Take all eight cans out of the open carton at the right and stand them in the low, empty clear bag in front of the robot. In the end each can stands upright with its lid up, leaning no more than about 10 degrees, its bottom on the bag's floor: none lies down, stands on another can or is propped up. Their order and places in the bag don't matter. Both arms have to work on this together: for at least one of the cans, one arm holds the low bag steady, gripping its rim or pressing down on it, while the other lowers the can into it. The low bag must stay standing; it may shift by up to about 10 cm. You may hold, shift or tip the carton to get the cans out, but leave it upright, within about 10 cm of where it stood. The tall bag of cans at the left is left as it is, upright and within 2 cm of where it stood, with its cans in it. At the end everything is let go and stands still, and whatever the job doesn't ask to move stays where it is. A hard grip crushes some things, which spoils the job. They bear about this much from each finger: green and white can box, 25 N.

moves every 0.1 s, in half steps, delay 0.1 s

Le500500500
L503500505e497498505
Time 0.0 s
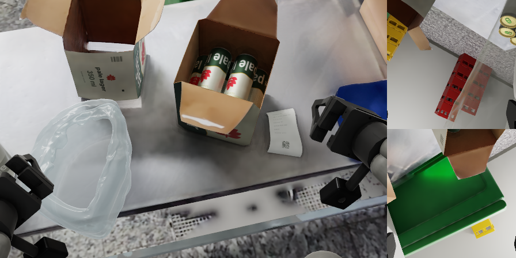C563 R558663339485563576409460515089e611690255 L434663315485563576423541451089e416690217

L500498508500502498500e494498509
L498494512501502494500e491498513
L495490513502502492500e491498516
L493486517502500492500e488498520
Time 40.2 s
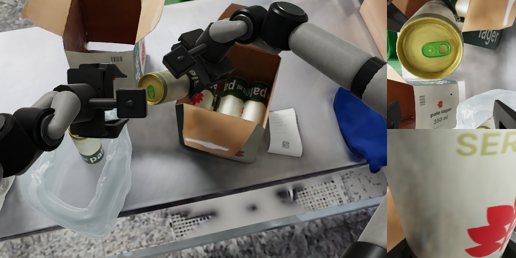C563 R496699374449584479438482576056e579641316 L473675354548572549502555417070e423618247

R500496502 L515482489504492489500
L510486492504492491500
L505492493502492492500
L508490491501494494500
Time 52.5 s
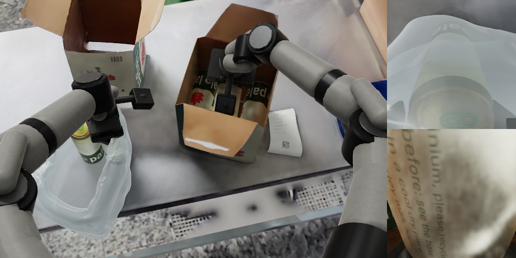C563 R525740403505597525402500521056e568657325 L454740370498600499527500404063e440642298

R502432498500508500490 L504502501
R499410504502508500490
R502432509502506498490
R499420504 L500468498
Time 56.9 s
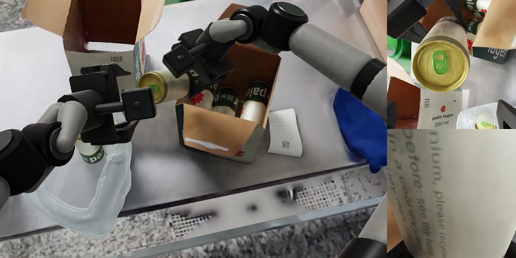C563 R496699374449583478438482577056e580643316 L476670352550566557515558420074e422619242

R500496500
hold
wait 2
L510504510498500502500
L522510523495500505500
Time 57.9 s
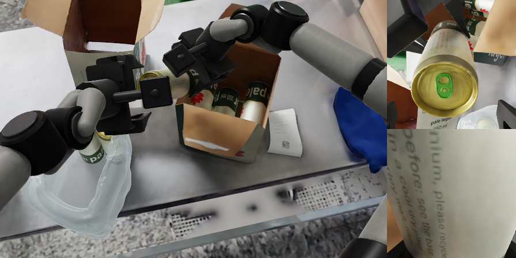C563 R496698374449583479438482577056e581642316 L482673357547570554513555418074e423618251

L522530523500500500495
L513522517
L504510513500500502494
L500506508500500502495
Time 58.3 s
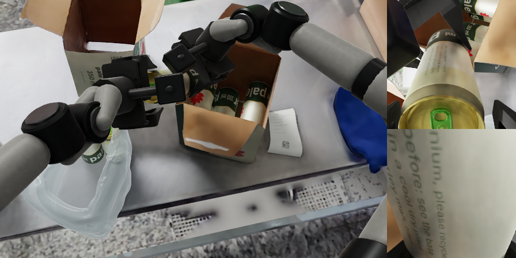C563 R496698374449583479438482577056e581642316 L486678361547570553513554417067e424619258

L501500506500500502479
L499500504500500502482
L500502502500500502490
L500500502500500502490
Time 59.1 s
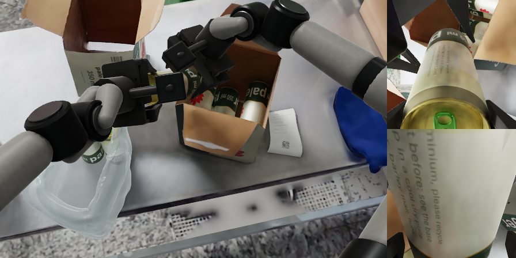C563 R496697375448583480439480577076e581642316 L485680361546571553514553417056e424619260

R505512497 L502492502
R503508496 L502494502
R500506498 L502494502
R517480505 L500494502
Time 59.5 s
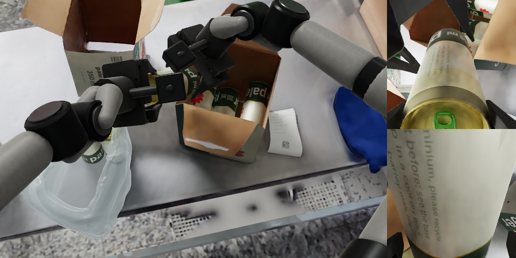C563 R496697375448583480439480577077e581642316 L486680361546571553514554417056e424619260

R534454513502500498500 L500496502
R544440517
R542454523512494492500 L470498498491498506490
R539488518515486485500 L440496496479496514490
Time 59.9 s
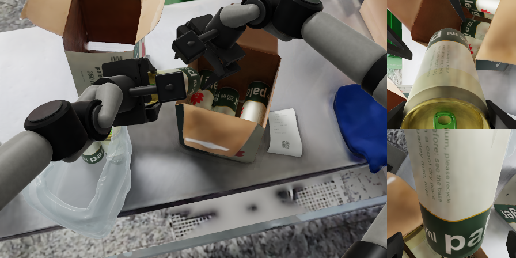C563 R502690377450584480438480576077e582640315 L485679361546572552513553416056e424619260

R530506512513486484500 L439494498483496515490
R524508511513486484496 L433492501485494515490
R528510514518484481500 L429498496478494516490
R524506511516486483500 L440498496481494515490
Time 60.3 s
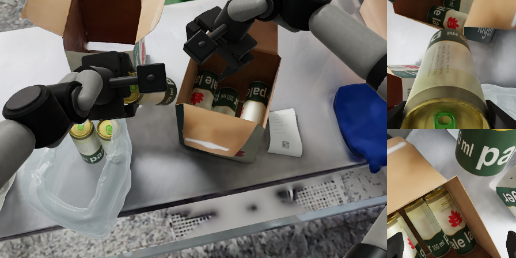C563 R508691380461591485429480567075e581638314 L474679360537583542508542410056e425618258

R526506511516486483500 L439498498483494515490
R530510514518484481500 L436502495478496516490
R526508511513488484500 L441502498481494515490
R526508511514488482500 L442502496481494515490
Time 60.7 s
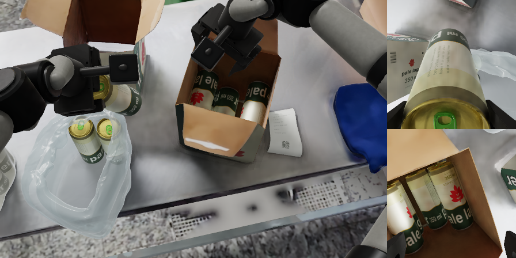C563 R512692382470595492421480558074e581637314 L462678360528591532508531405056e426617257

R532512513516484479500 L438506494478496516490
R527512509514486482500e491484496 L442506496483496515490
R526512511514488482494e491484494 L442508496481496515490
R527508516518486481494 L434514491476496516490
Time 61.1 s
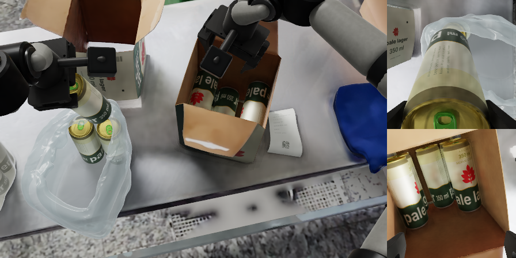C563 R519694385484599500414486549072e580636314 L448678359516597520508519402056e428616260

R520504512515486487500 L442516495479496514490
R523510509513488486500 L451518492481496513490
R521510508513490486500 L457518491482496511490
R519508508511490488500 L459518492484496511490
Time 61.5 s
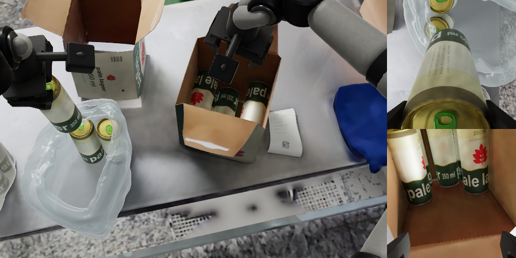C563 R523696387494599509409491540067e580634313 L437679359506599508509508401056e429616264

R517504507508492491500 L465518493486496509490
R515504505507494493500 L473516493487498505490
R517506505508494491500 L485512495491498502490
R519506506508492489500 L493510495
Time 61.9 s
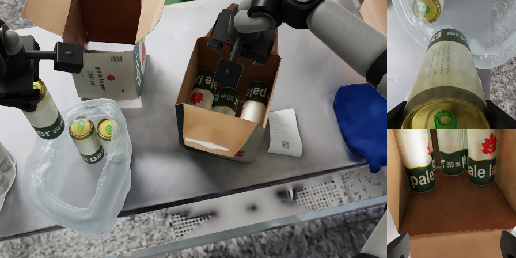C563 R525697389499599515406494534067e580634313 L431680358501600501511501401056e430617267

R517506505508492491500 L499508496
R515506505508494491500 L499508496
R517506505508494491500 L499508496
R515504505508492491500 L499508496
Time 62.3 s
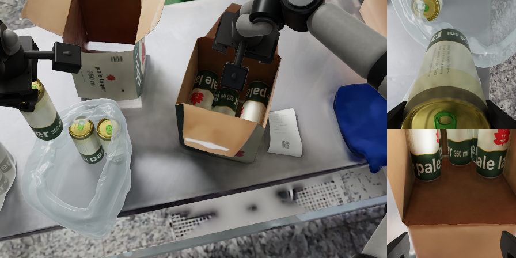C563 R527698390503598519405497530067e580634312 L431680358501600501511501401056e430617267

R511502504505496495500 L499508496
R506502501 L499508496
R504502499 L500504498
R504502499 L500502498
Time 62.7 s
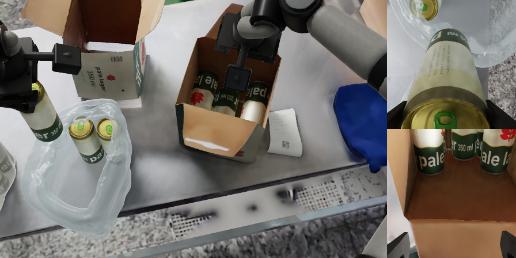C563 R529698391506597522404499527067e580634312 L430681358500600500511500401056e430617267

R504502499
R504500501
R504500501
hold
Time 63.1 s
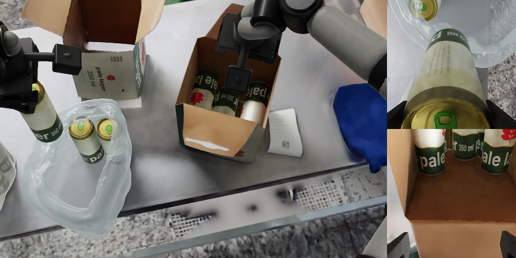C563 R529698391506597523404499527067e580634312 L431681358500600500511499401056e430617267

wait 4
R509528508498498491495 L500506500
R517556518497496483495 L500512500
R516576520494494480500 L502516500
R505560507493494486500 L502512502
R506554509495496487500 L501512504
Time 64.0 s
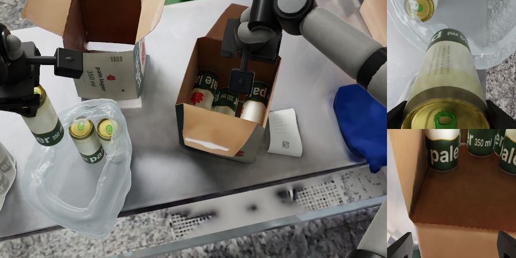C563 R533707395514596522404508525063e577637315 L431683357500600498511498401056e430617267

R513558515495496483500 L501514504
R517572518494496480500 L502518502
R506554509495496487500 L502514502
R503554507496496489500 L502514502
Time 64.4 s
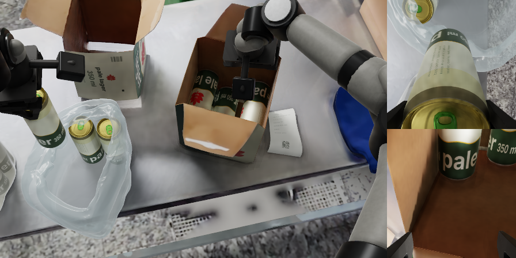C563 R537719398525595520405520523063e572643320 L431686357500600498511498401056e429618268

R506560509498496489500 L501514504
R509572508496498491500 L502516502
R502556502495498495500 L502512502504500501490
R494542501 L502510502
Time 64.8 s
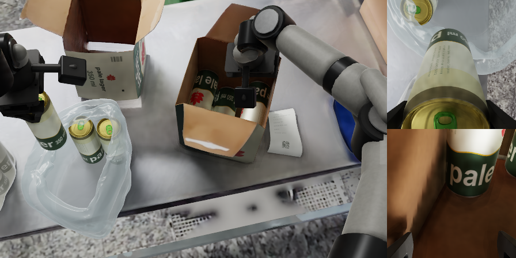C563 R540730399533592519407529521063e569649323 L431688357500600499511499401056e429619268

R492536500 L501508504
R496534501 L499506504
R498534500 L499506504
R498528500 L500506502
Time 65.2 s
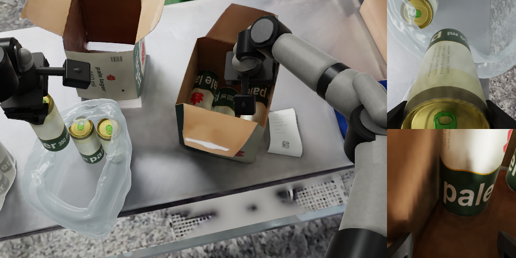C563 R540737400533592519406530519063e568653324 L432690357500600499510499400056e429619268

R496522499 L499506504
R498520500 L501506504
R500520498 L501504504
R500522498 L500504502
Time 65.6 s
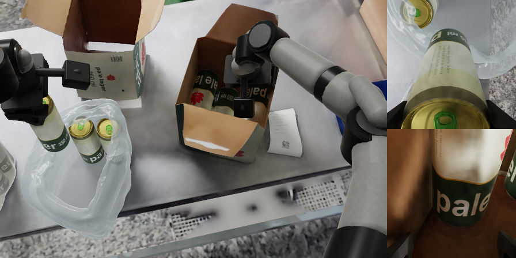C563 R540740400533592519406529519063e567655325 L432691357500600499510499401056e429619268

R500520498 L500504502
R502518498 L502504502
R500510498 L501502504
R500506500 L499502504
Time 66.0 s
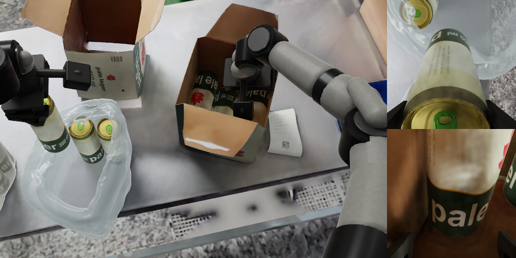C563 R540742400533593519406529519062e567656325 L432691357499600499510499401056e429619268

R498504500 L499500504
R500506500 L501500504
R500506498
R500504498
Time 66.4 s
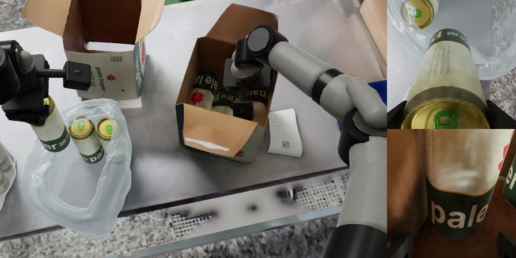C563 R540743399533593519406529519062e567657325 L432691357499600500510500401056e429619268

hold
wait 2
R502516500 L498528502
R504530499 L498554502
R504536499 L496574497
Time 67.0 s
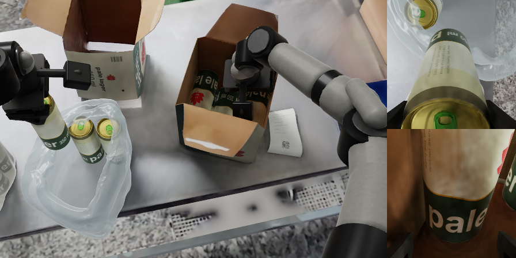C563 R540745400532593519406529519062e566658325 L432693358500600502510502401056e428620269

R502534498 L497582493
R504526499 L498566498
R502522500 L500560502
R502522500 L497566504
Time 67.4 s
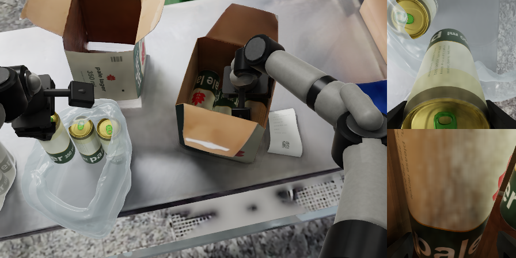C563 R540750399532593519406529519062e565661326 L431708357501600500511500401056e426625272

R500524500 L494574499
R500526498 L493576496
R505526497 L490576500
R505520497 L493560503
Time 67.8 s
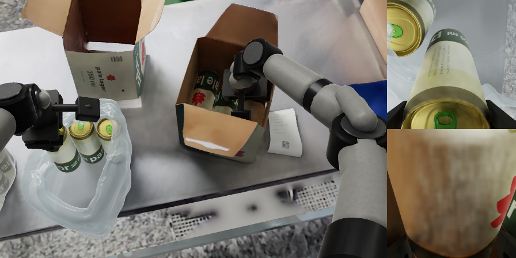C563 R540753400532593519406529519062e564663326 L431720357501600500510500401056e425629276

R504512499500500498480 L496560499
R504508499500500498480 L496562501
R500504500500500500487 L494560499
R502502500500500500487 L498554498
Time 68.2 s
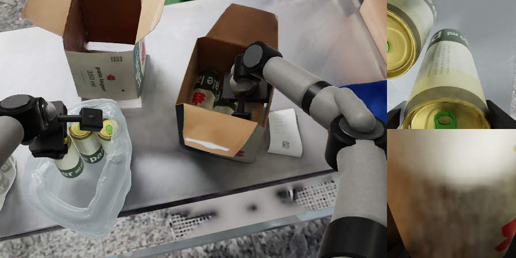C563 R540756399533593519406529519056e564664326 L430734358501600501511501401056e425636281

R500472500500500498487 L498536500
R498444502 L496522501
R493434507 L496512501
R493422515505502505490 L496506501500502500514
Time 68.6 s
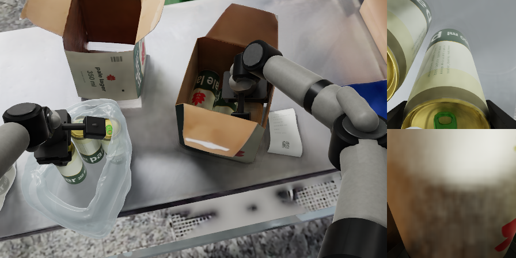C563 R540754398533593518406530519056e565663326 L431740357501600500511500401056e424639283

R488416510504502511490 L498502502500502500507
R488408510505502513490 L496500501
R494430511505502507490
R492432511507506518490
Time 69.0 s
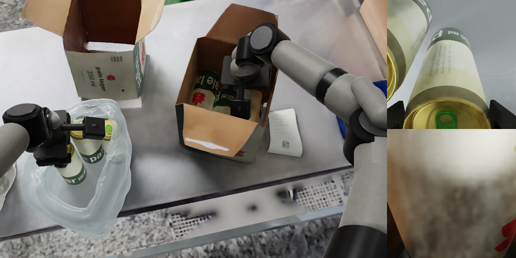C563 R537741399527594519405523520056e568656324 L430741357500600500511500401063e424640283

R482424507508508530490 L498500500
R487432512509506524490
R488408518511506518490 L498468500
R478390508508506522490 L498436500
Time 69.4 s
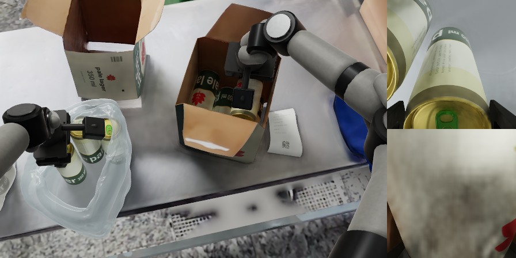C563 R537730400515596521404510525056e574649321 L430740358500600500511500401062e424639283

R466362505507502518490 L504402501
R472352509507502507490 L500388498
R458400485498504508490 L513400496503500496500
R440448465491508513490 L524420495507502493500e490470457
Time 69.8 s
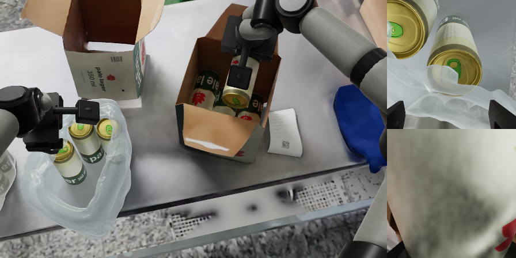C563 R531708400507597523404500528056e576641318 L430722359499600502510502400062e425631278

R434478454487510514490 L531434488508504489500e488478457
R457482471493506507490 L515460487504502493500
R457484471494506509490 L517466487507500493500
R448486463491510513490 L538464485513504488500
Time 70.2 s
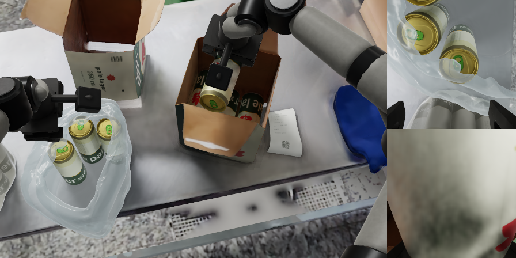C563 R521705393500599516406495535056e576639317 L434710359504600508507508401062e424626270

R434486452489508514490 L549454487517506485500
R453484468492506509490 L528466491512504490500
R454484466489508512490 L533466490515504489505
R445486458484512517490 L551456490520506484505
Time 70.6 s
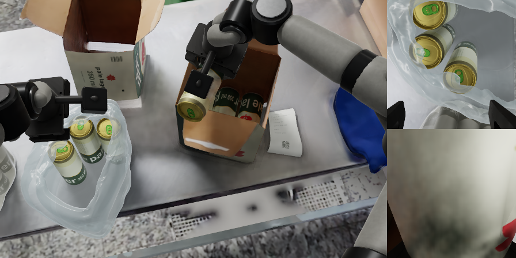C563 R512705386494599509409491540056e576638317 L440703357510598516505516401062e423623264

R445486458487510516490 L549458489520506484500
R464486475487512516490 L544454493521506486500
R473482480484514519490 L549454489522506484500
R478482485484512517490 L547458489517506485500
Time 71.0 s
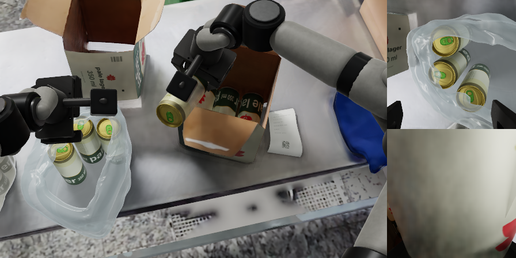C563 R503704379483599498415486551056e576639317 L451694355522593530502531405066e422621256

R481478492486512518490 L545456491519506485500
R481474494484514521490 L551452490522508482500
R485478495486514520490 L549456489520508484500
R489478496486514518490 L544456493519504485506
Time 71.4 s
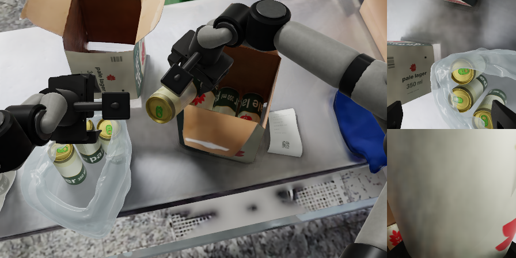C563 R500703376471595489422484560056e577640317 L460686354533585542501544410066e421621249

R487476495486514520490 L547456491520506484506
R482474496488512520490 L549456489519508485500
R488478500493508513490 L524476493510502492500
R488480498496506511490 L522480492508502491500
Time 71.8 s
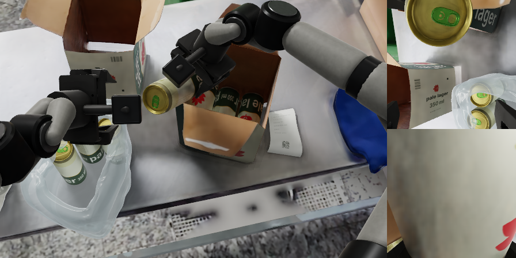C563 R499702375461590482430483569056e579642317 L468678353541576551501555417071e421620245

R486478497495506513490 L524480495508502491500
R486478499495506513490 L526478493508504491500
R490478500496506509490 L524480495507504493500
R490478500496504507490 L519484496507502493500
